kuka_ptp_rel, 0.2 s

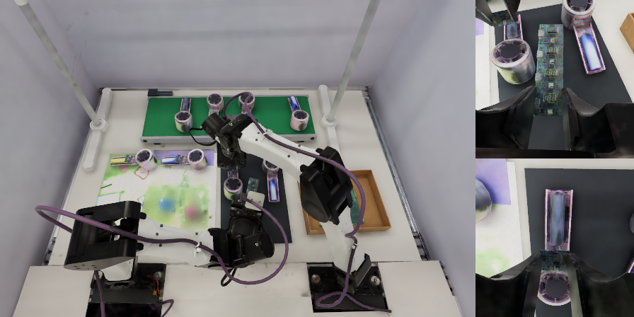R joints 47 124 108 -57 16 42, 332 24 80, 39 1 -92, 6 -100 2, 27. L joints -85 97 47 5 -67 -42, 183 -29 91, 94 -18 -29, -20 -98 -2, 28. Camera -113 9 851, 52 0 -86, 2 -100 2

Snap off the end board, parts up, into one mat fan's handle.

R: PTP_REL {A1 -0.01, A2 0.03, A3 -1.23, A4 1.29, A5 -0.02, A6 -0.01}
R: GRIP(0.0)
L: PTP_REL {A1 0.09, A2 -0.03, A3 0.04, A4 -0.08, A5 0.26, A6 0.05}
L: GRIP(0.0)
